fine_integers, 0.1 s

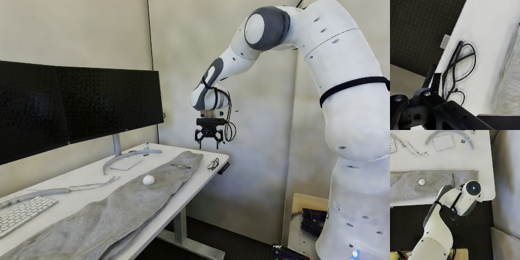R 542 -355 121, 1 1 -100, 91 41 2, 85. Camera 132 516 447, 48 -85 -23, -87 -48 -3
54174,-35510,12087,17082,26284,239,8461

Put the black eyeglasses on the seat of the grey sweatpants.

53908,-40848,10880,19403,24676,53,8437
